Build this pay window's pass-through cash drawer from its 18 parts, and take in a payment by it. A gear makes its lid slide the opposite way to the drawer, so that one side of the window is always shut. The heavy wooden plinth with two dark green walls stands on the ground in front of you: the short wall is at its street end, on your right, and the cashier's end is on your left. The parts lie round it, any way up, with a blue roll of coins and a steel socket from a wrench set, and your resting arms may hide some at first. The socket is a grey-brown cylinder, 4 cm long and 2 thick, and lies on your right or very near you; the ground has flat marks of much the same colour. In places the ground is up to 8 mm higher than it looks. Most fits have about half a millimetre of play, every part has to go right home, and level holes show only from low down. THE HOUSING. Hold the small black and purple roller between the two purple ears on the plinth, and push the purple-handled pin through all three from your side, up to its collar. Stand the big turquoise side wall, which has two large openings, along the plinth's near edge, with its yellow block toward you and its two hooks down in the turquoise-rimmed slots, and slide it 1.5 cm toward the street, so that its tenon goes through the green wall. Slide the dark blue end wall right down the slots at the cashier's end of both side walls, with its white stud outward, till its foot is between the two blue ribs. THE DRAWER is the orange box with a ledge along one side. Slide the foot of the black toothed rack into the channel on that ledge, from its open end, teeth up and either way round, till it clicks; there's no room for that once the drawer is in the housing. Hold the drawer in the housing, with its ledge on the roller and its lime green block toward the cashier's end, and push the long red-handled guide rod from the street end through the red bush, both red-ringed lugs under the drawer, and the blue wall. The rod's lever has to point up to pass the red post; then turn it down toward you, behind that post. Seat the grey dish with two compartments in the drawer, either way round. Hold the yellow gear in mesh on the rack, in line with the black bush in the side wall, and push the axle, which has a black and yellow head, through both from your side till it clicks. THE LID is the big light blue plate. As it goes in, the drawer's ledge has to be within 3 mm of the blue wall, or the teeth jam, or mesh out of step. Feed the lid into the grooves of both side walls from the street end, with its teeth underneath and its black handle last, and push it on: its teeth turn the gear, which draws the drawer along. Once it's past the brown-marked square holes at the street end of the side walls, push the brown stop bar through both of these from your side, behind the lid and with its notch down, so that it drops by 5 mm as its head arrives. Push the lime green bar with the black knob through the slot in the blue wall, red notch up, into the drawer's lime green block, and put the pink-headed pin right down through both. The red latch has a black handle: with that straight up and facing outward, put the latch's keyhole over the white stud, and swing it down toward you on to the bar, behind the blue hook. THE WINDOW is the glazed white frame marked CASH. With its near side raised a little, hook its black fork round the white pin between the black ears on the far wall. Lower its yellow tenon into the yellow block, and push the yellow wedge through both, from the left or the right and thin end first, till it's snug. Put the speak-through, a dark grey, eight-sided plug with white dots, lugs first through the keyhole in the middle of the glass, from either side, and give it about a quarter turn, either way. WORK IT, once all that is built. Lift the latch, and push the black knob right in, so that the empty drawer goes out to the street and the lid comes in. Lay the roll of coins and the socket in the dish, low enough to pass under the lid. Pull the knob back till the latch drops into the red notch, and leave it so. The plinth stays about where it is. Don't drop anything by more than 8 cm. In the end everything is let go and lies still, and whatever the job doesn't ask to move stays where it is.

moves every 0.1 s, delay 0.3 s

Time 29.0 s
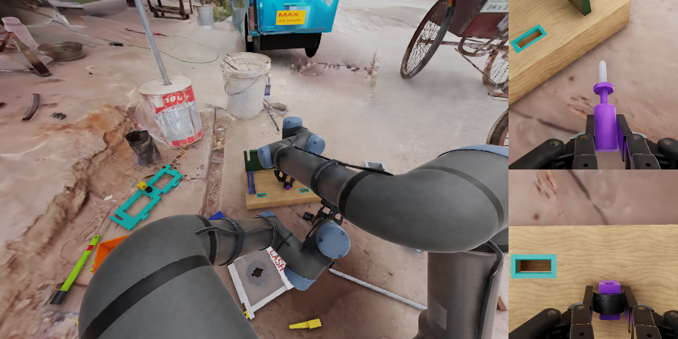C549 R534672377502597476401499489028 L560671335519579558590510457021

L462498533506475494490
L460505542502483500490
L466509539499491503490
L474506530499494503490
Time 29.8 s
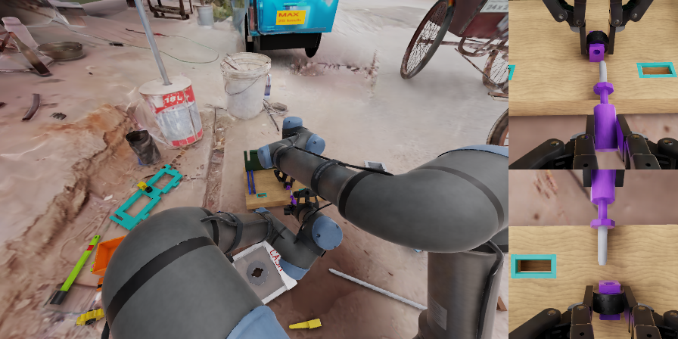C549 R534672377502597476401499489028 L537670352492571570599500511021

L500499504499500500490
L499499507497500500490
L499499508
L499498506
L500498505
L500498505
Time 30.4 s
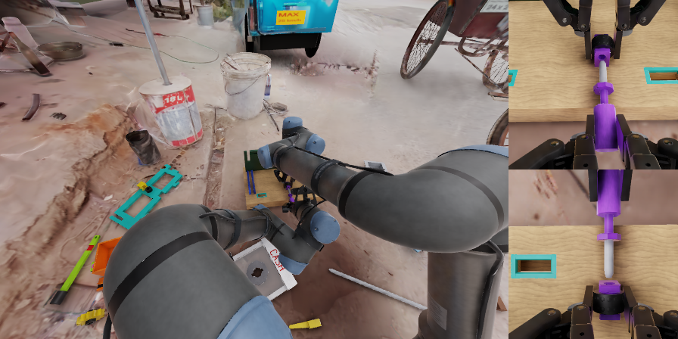C549 R534672377502597476401499489028 L536671354491572568599501512021

L500499505
L500499505
L500500505
L500500505
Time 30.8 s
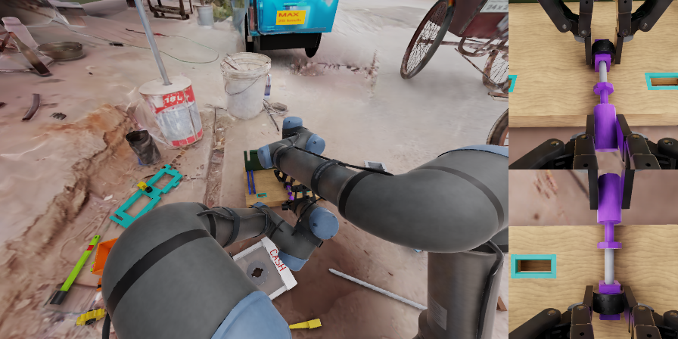C549 R534672377502597476401499489028 L536670356492573568599501512021

L499500505
L500500505
L500499505
L499499505
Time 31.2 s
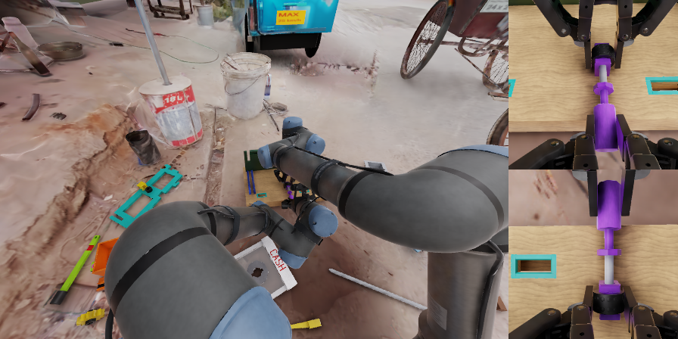C549 R534672377502597476401499489028 L536670358492573568599501512021

L499499506
L500500500
L500500500500500500490
hold
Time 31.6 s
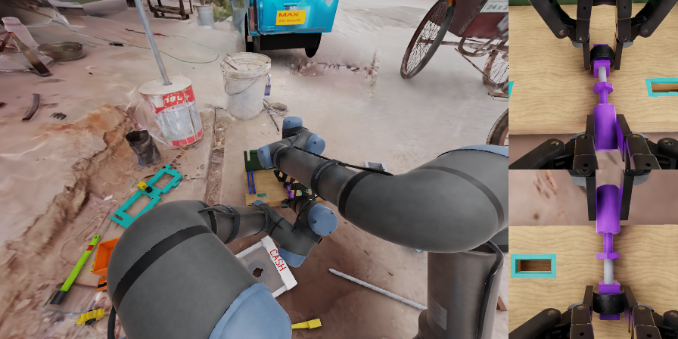C549 R534672377502597476401499489028 L536671358492573568599501511021

hold
hold
hold
L500498501498500500490
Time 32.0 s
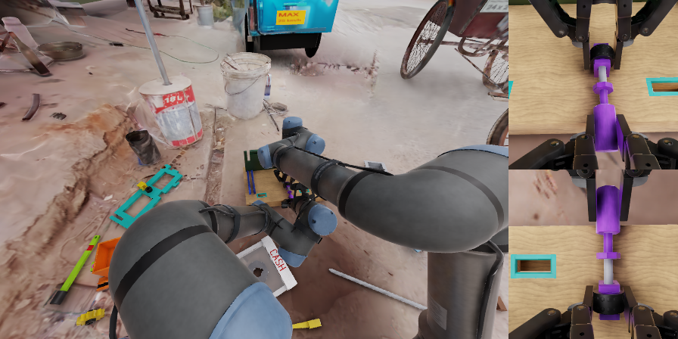C549 R534672377502597476401499489028 L536671358492573568599501511021

L500497501495501499490
L500498502496501499490
L500498503
L500499504
L500499505
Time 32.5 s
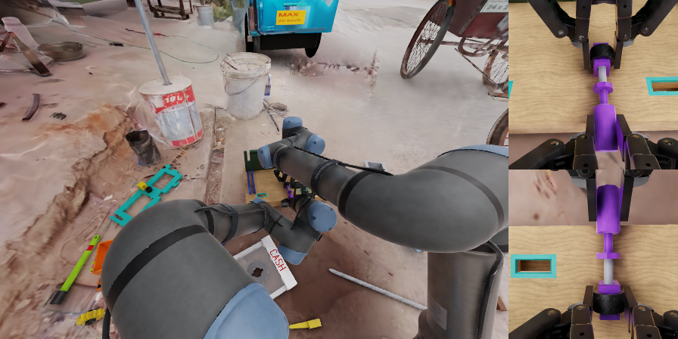C549 R534672377502597476401499489028 L536671358492576565599501510021

L499499506
L500500500
L500500500500500500490
hold
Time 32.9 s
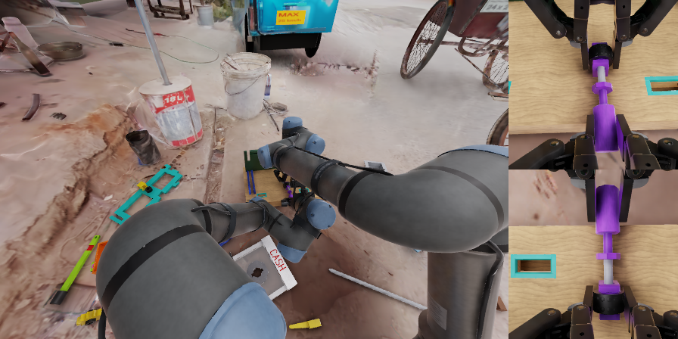C549 R534672377502597476401499489028 L536671359493576564600501510021

hold
hold
hold
R500500500500500500514
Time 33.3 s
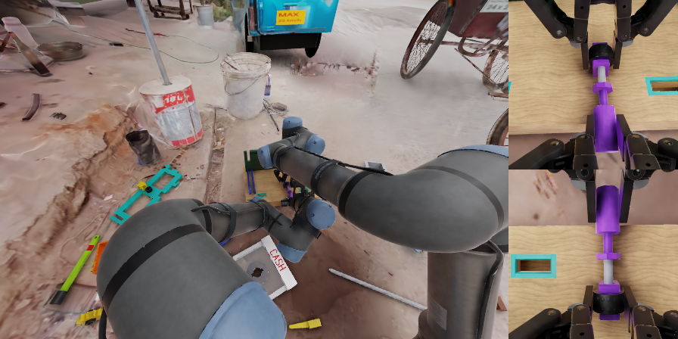C549 R534672377502597476401499489028 L536671359493576564600501510021

R500500500500500500513
R500500500500500500513
R500500500500500500509
hold
hold
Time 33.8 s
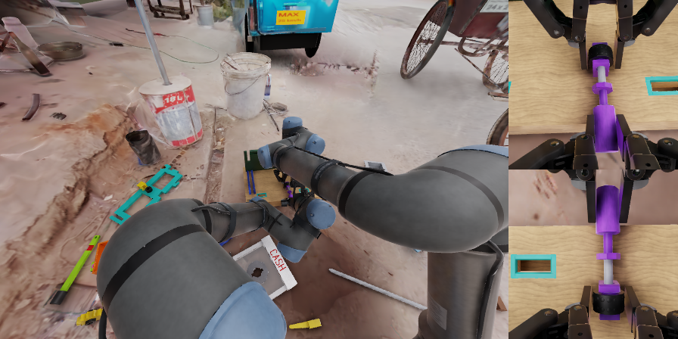C549 R534672377502597476401499489037 L536671359493576564600501510021

R500490503
R500481505 L500499500499501500490
R499473507 L499499500
R499471507 L499498500498501499490
R499471508
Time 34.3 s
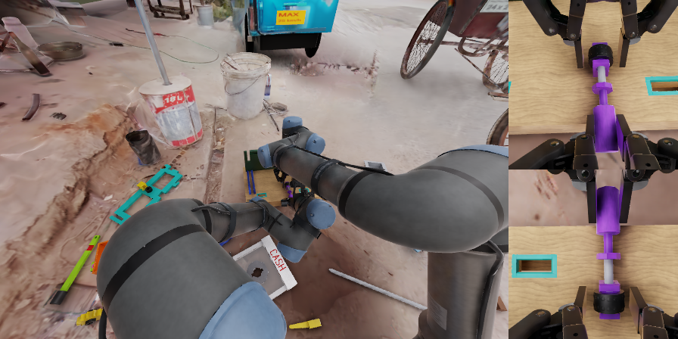C549 R534671377502597476401499489041 L536671359493576564600501510021

R500471508
R499481505
R500491502
hold
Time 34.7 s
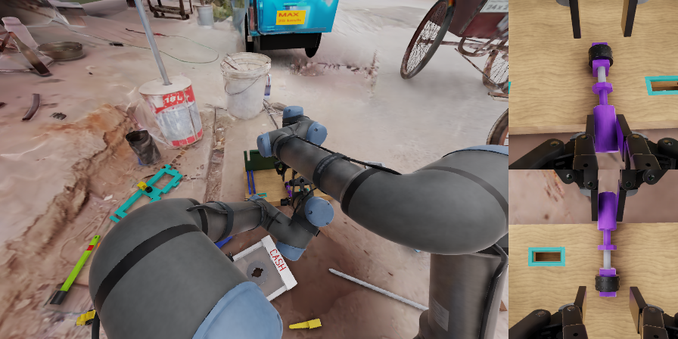C549 R534661379502597475401500489041 L536670359494578563600500509021

hold
R499498500
R499498500
hold
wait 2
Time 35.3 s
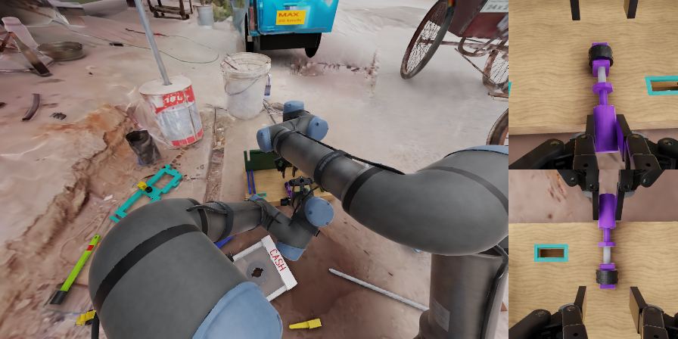C549 R534658380502597476401499489041 L536670359494578563600500509021

hold
L500500502
L500500503
L500500504
L500501503
L500502506
L499502509
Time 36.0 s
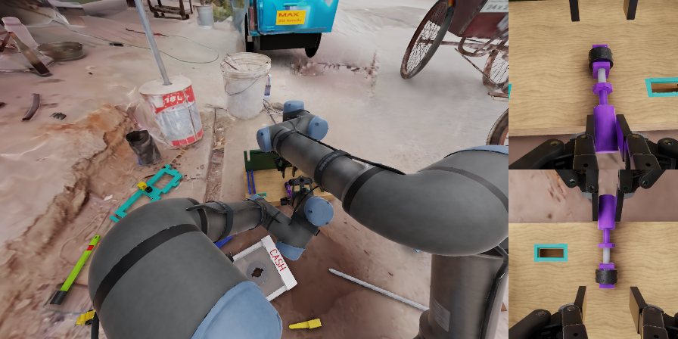C549 R533657380502597476401499489041 L536670359494577563600500509021

L499502509
L499502506
L500502504
L500502504
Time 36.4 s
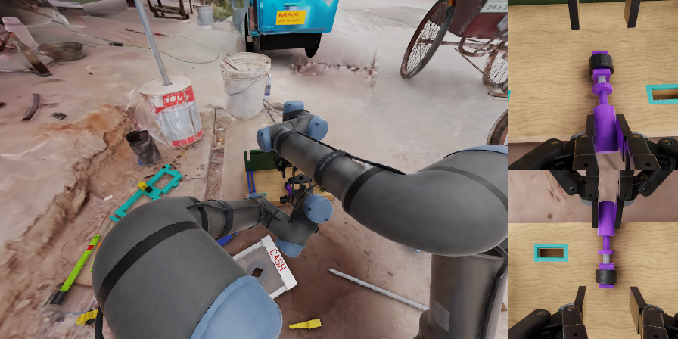C549 R533657380502597476401499489041 L536670361494577563600500509021

L500502505
L500500500
L500500500
hold
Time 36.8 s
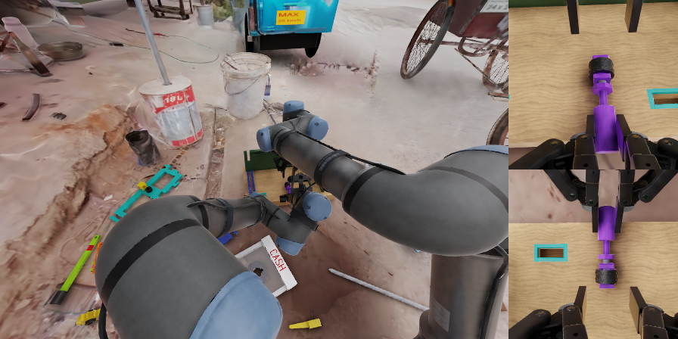C549 R533657380502597476401499489041 L536670363494578563600500508021

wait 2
L501501500501500500490
L501501500502499500490
L501501501
L501501502
L501501504
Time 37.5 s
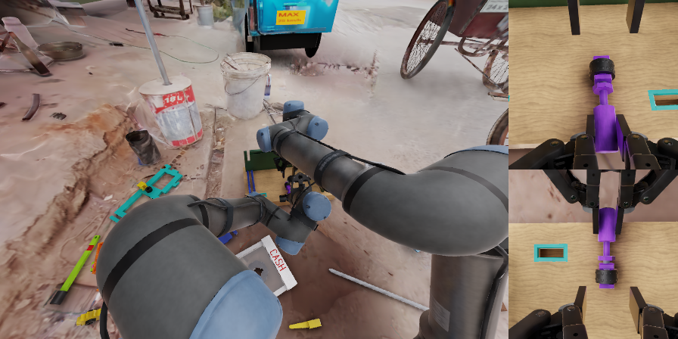C549 R533657380502597476401499489041 L535670363494577563600500509021

L500501504
L500501505
L500501504
L500501503
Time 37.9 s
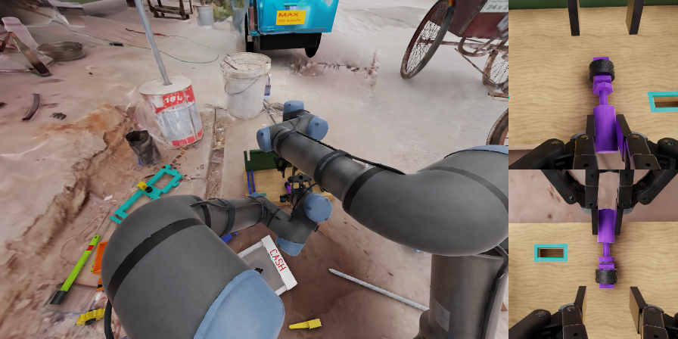C549 R533657380502597476401499489041 L536670363494577564600500510021

L500500500
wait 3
L500500500500500500514
L500500500500500500513
L500500500500500500513
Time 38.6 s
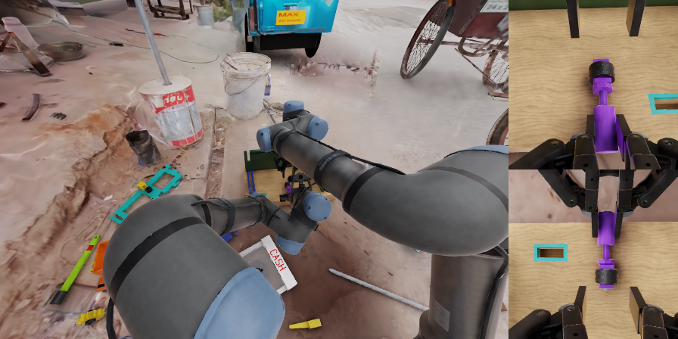C549 R533657380502597476401499489041 L536670364494577564600500509021

L500500500500500500507
hold
hold
R514493492
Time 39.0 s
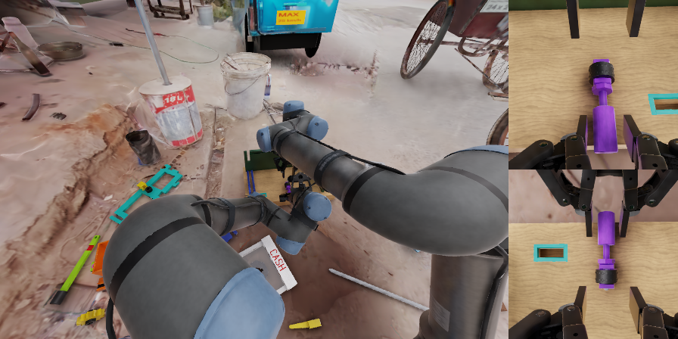C549 R533657380502597476401499489041 L536670364494577564600500509034

R528485484
R545477477
R550474475
R554472474 L501483486
R554471474 L503467472
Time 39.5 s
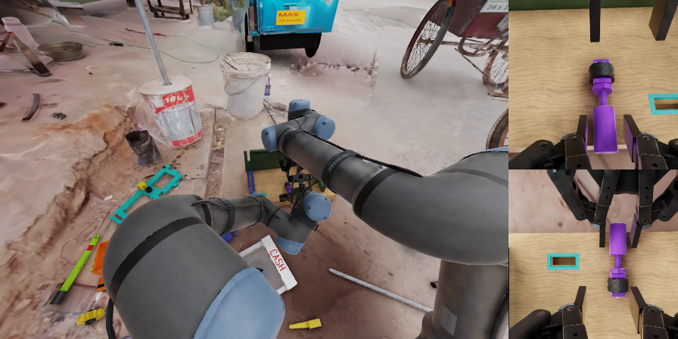C549 R540654377502597476401499489041 L536670364494577564600500509034

R554472472 L487465490494497502516
R553473470 L470477519489493503516
R550476469 L452488545484490503516
R547478469 L448492548483490503500
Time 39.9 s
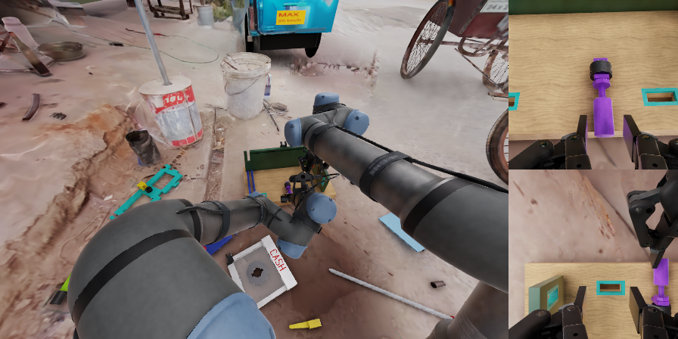C549 R559644367502597476401499489041 L536663359493577563600501510034

R537483474 L441492547482489502500
R528487479 L438490542483489501500
R514494489 L434489534483488499500
R506498495 L432485531483488498500
